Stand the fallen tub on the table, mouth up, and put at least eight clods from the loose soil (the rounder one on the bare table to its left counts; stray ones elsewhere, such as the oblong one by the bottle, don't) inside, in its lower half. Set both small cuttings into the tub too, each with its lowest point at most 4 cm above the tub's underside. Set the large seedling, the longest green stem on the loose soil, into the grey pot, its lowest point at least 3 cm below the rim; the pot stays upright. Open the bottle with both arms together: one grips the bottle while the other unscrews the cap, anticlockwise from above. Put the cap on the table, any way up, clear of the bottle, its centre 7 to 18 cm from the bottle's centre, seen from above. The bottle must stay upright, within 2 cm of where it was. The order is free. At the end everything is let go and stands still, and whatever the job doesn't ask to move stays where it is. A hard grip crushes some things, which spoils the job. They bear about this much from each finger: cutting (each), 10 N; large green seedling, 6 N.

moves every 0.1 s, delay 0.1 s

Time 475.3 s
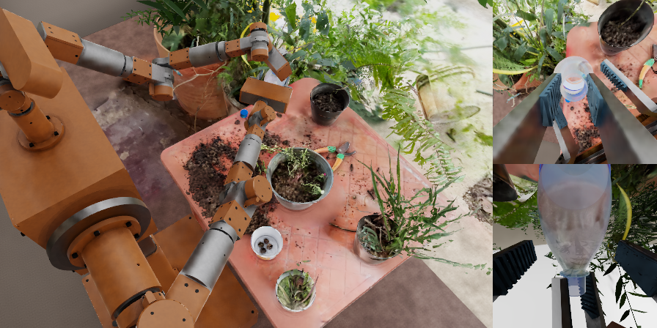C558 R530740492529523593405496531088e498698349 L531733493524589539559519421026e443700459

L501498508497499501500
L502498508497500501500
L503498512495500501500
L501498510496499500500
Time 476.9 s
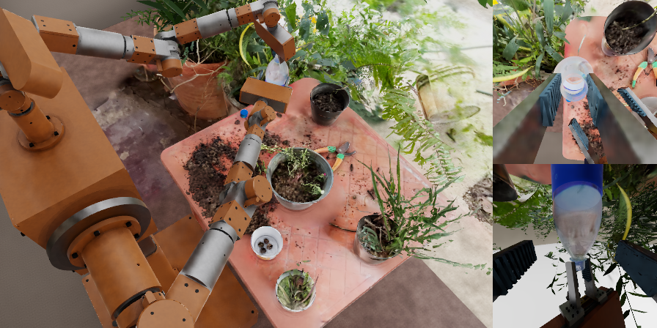C558 R530740492529523593405496531088e498698349 L534732506521595522559506420026e447683466

L501499504
L501500504499500500500
L500500504498500500500
L500500504
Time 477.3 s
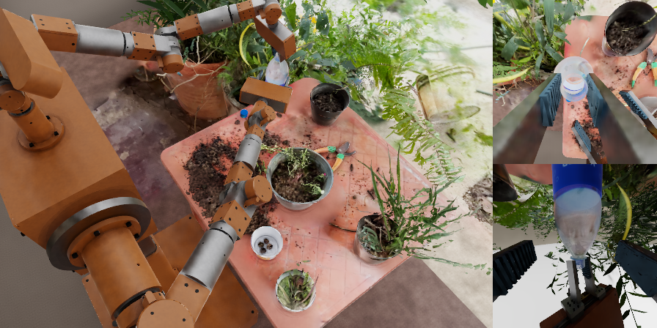C558 R530740492529523593405496531088e498698349 L534732507520596520559504419026e448680466

L501500504
L501500503499500501500
L501500503498500501500
L501500504
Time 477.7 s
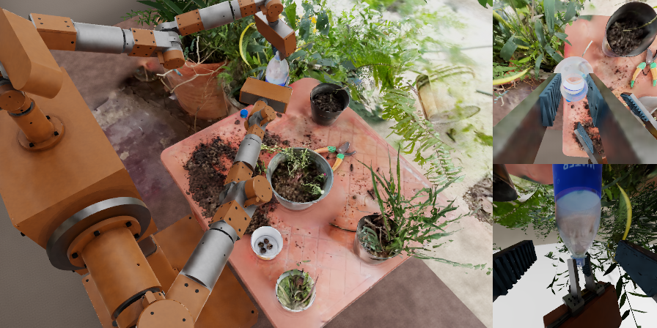C558 R530740492529523593405496531088e498698349 L534732509520596518559503419026e449677467

L500500503
L500500502499500500500
L500500503498500500500
L500500503
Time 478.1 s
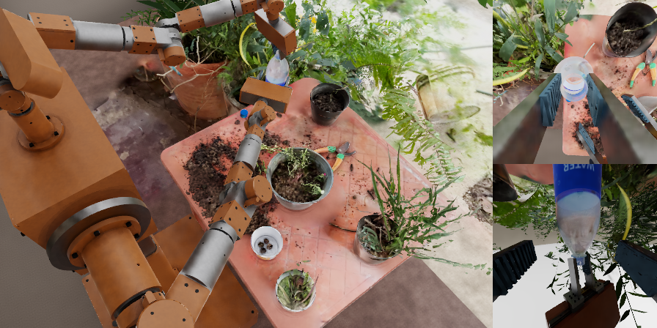C558 R530740492529523593405496531088e498698349 L535732510519597516559501420026e450674467

hold
hold
hold
hold
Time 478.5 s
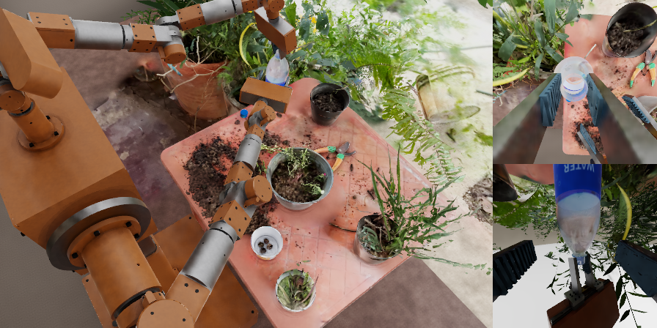C558 R530740492529523593405496531088e498698349 L535732511519597515559501420026e450673467

L500499500500501500519
L500499500500501500519
L500500500500500500517
L500500500500500500507
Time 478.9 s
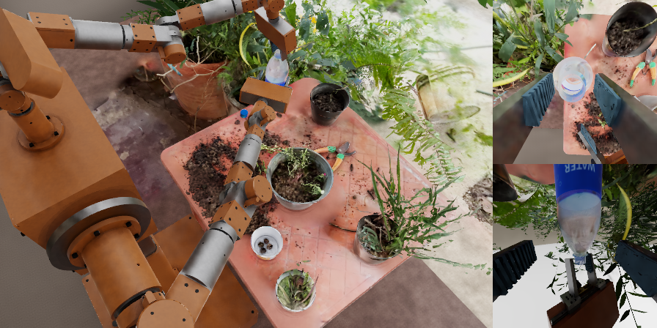C558 R530740492529523593405496531088e498698349 L535732511519597515559501419046e450673468

L499493499500500500513
L498488498500500500510
L499491499
L498491500500500500515
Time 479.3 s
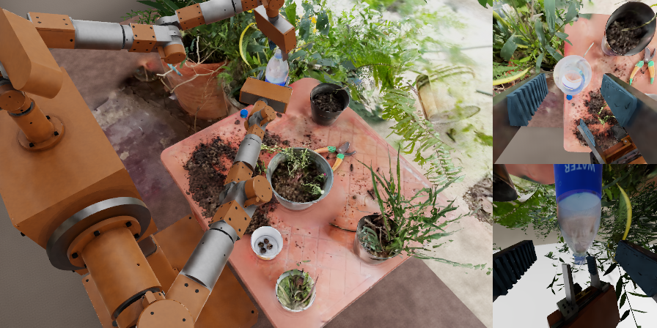C558 R530740492529523593405496531088e498698349 L534729510519597515558501419060e450673468

L498488498500500500515
L498486498500500500508
L498488499
L498488499500500500510
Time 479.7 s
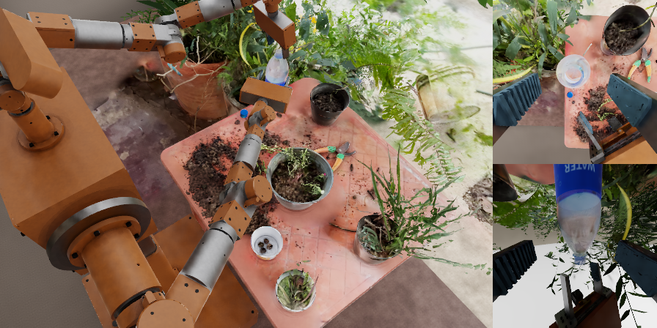C558 R530740492529523593405496531088e498698349 L533725509519597515558502419075e450673468

L498486498500500500510
L499492499500500500505
L500498500
hold
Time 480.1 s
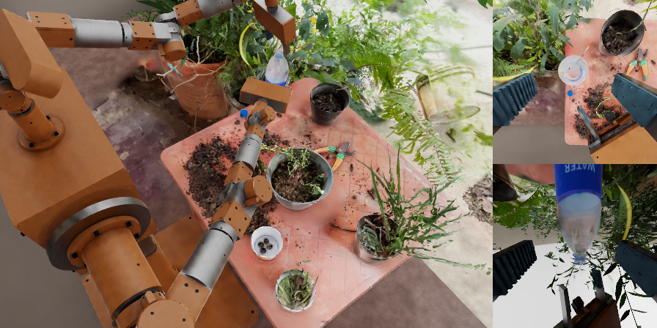C558 R530740492529523593405496531088e498698349 L532721509519597515558502419085e450672469

hold
R501501499501501503500e501502498
R503502495502506513500e503507495
R505503491504511525500e506512490
R506505486505515535500e508517486
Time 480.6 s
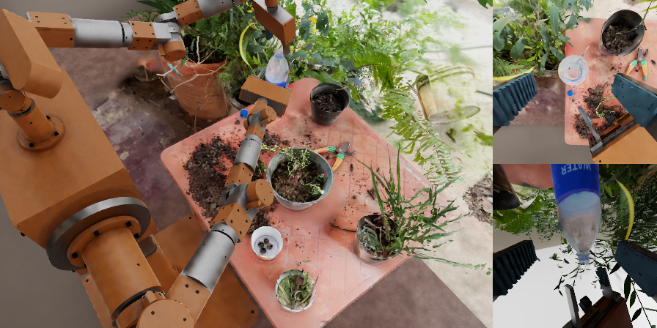C558 R531740491532526591411476538088e500701347 L532721509519597515558502419085e450672469

R508506480505517542500e509520482
R507504475506518546500e510523478
R507502470506518547500e510524476
R505497469506515545500e509523476
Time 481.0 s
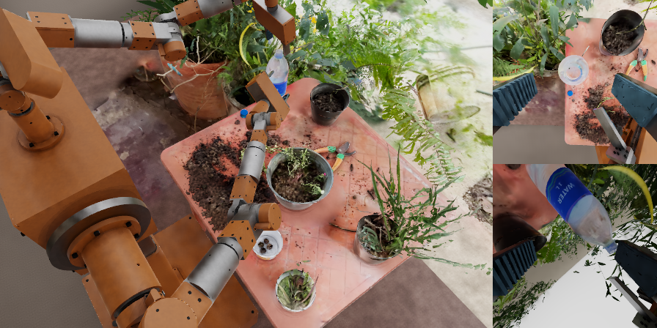C558 R534742482534540585450431552088e503708341 L532721509519597515558502419085e450672469

R504493468505512541500e507521476
R503490471505510534500e505518479
R503490477504507525500e504514484
R502494485502504515500e502508490
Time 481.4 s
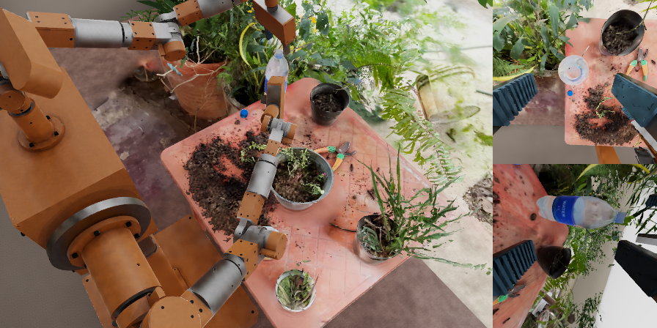C558 R535739469521550584508414550088e506716332 L532721509519597515558502419085e450672469

R501497494501501506500e501503496
hold
hold
hold
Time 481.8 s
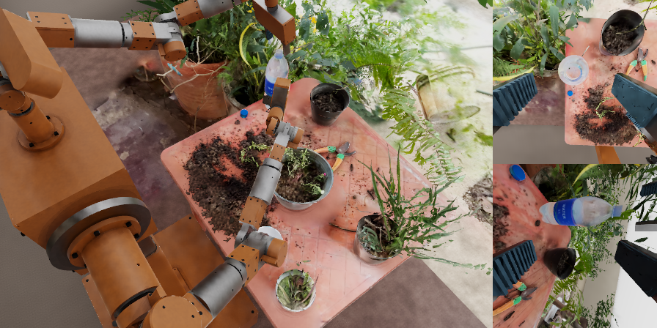C558 R535738467519551584514414549088e506718329 L532721509519597515558502419085e450672469

hold
R502501497500501502500e500502498
R506504487500504509500e500507492
R511506473501507519500e500513484
R517508459502509526500e500519475
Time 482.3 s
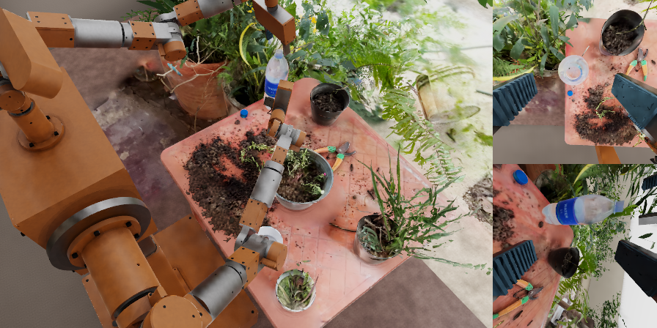C558 R537739462516553583528417548088e506721325 L532721509519597515558502419085e450672469

R523508445502511532500e500523468
R527507431503513536500e498525461
R530503418504513536500e497527454
R531499405505513535500e495527449
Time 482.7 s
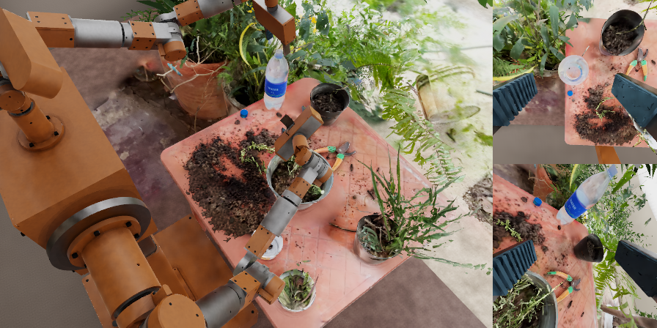C558 R547741434502554584573442536088e505730310 L532721509519597515558502419085e450672469

R530494393505514533500e493525444
R525491385504513529500e491522441
R518488381503511524500e490518440
R509486381502509519500e489514440
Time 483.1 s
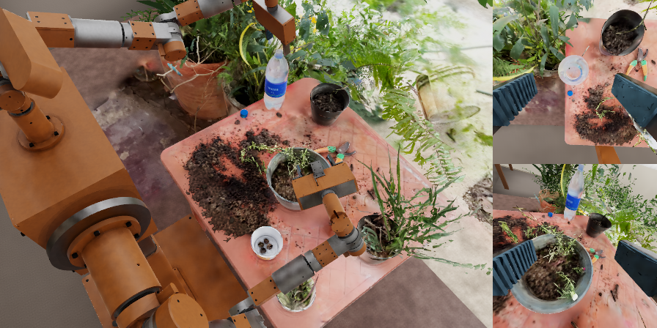C558 R555737393494548588595475520088e502739290 L532721509519597515558502419085e450672469

R500486387500508514500e489510442
R492487398498506510500e489506447
R486488413497505507500e490502454
R485490430496504505500e491500462
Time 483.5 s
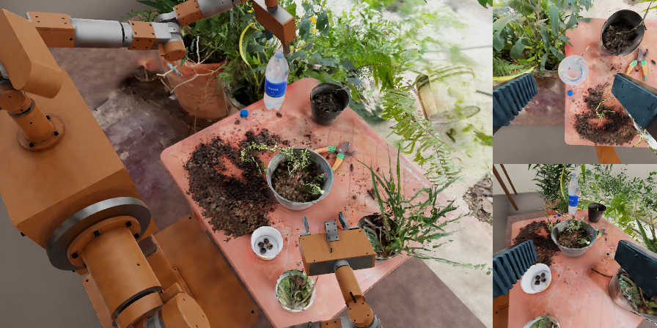C558 R553730344494547588600496509088e498742267 L532721509519597515558502419085e450672469

R487494449496502503500e495499472
R492497471497501501500e497499483
R497499489e499499493
R499499498
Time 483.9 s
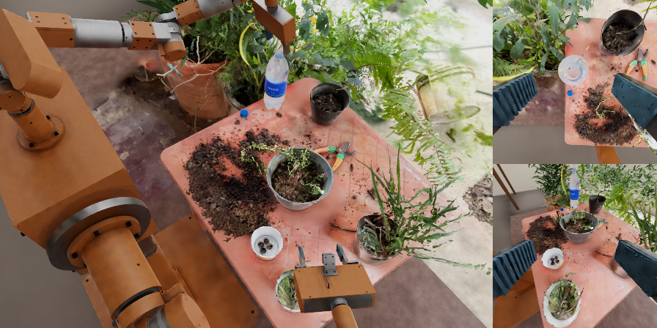C558 R549728330494550586600500507088e496742257 L532721509519597515558502419085e450672469

hold
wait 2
L492507493499504502500e498510499
L475521478497513508500e493528497
L463533467495519512500e490539494
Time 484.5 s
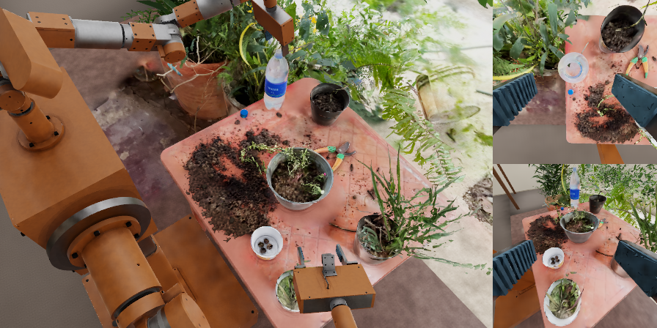C558 R549728330494551586600500507088e496742257 L530722506517598513554502416085e449674468

L468527473496516510500e490532494
L486512488498507504500e495515497
L497503497
hold
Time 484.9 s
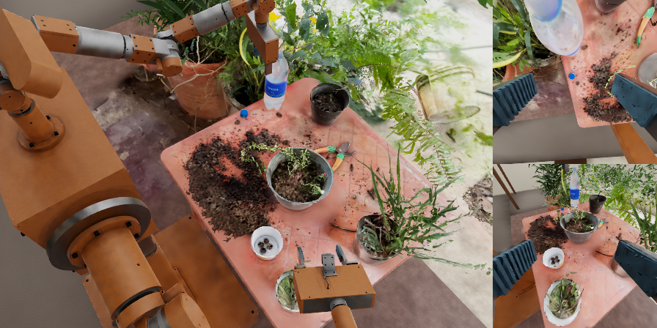C558 R549728330494550586600500507088e496742257 L519731498507600506538503408085e446685467

hold
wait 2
L502513494501504500500e498509496
L506546475501515500500e493529487
L506583450500526500500e485551476
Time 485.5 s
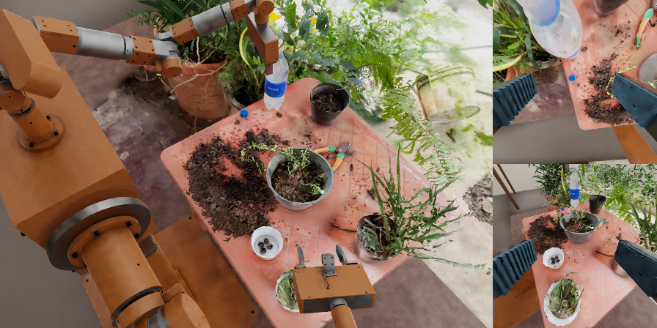C558 R549728330494550586600500507088e496742257 L521738494509599507529504404085e444692463

L501604426498534500500e477564467
L495603413497536499500e472564462
L490585417496530498500e472553464
L490553441496519498500e480534475
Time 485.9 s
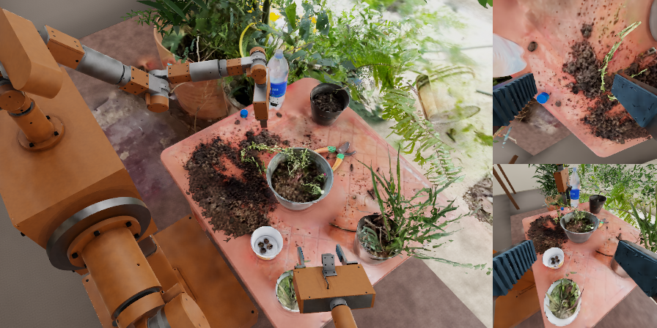C558 R549728330494550586600500507088e496742257 L520779462513599499481501402085e436712452

L494521475498507499500e491514490
L498504495
hold
hold
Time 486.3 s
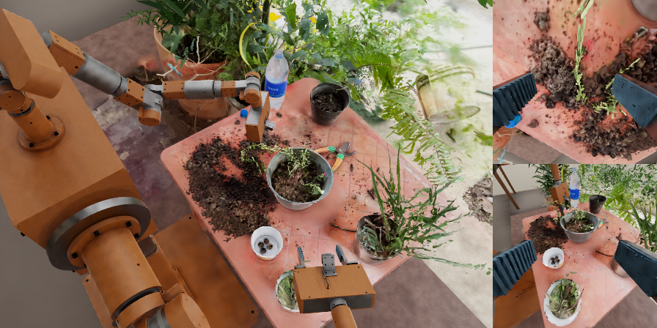C558 R549728330494550586600500507088e496742257 L519784455514599496474500403085e432718448

hold
L501505499500499500460
L501510498500498500460
L500509498500498500460
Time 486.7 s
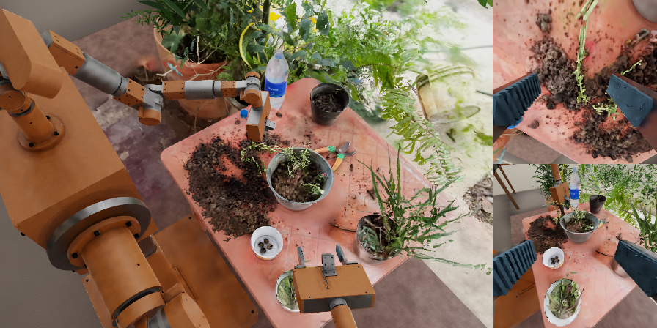C558 R549728330494550586600500507088e496742257 L520785455514599497476500403064e432718447

L500508498500498500460
L500509498500498500472
L500509498500499501484
L500507499500499500495
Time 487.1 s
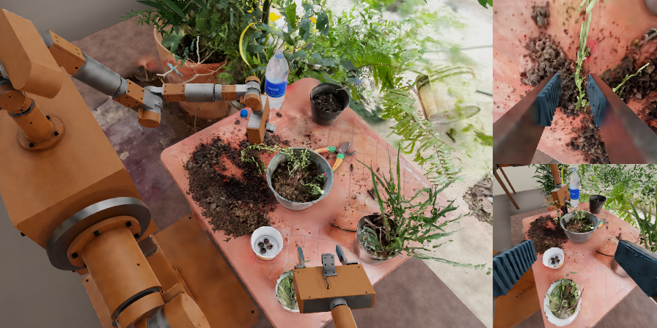C558 R549728330494550586600500507088e496742257 L520789455514599497478500402027e432719446

L501506499
L500506499
L500505499
L501505499
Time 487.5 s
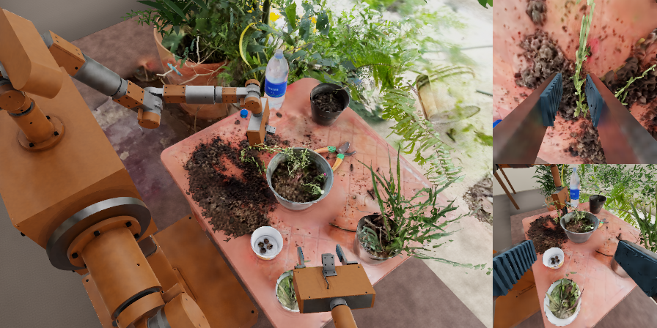C558 R549728330494550586600500507088e496742257 L520791455515599497479500402025e432719446

L501505499
L500504500
L500504500
L500504500
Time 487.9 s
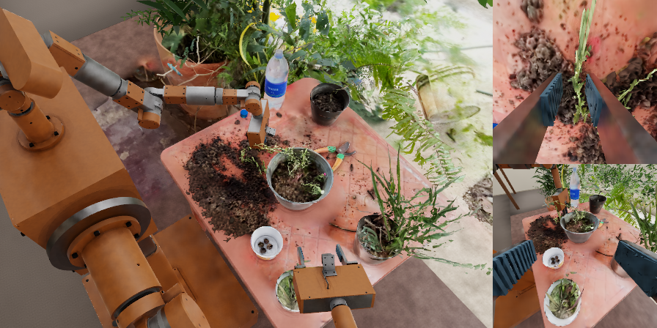C558 R549728330494550586600500507088e496742257 L520793454515599497479500402025e432719445

L501504500
L501504499
L500502499
L500502500
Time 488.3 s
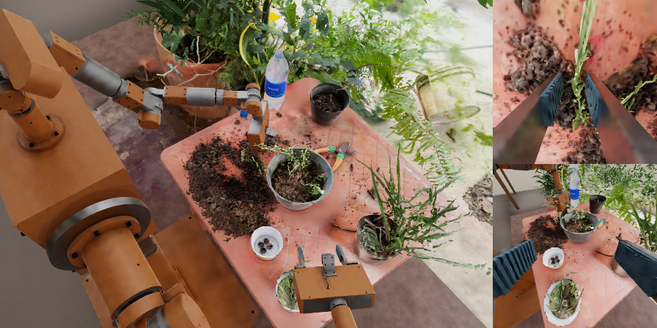C558 R549728330494550586600500507088e496742257 L520795454514599497480500402025e432719445

L501504500
L501504500
L500503499
hold
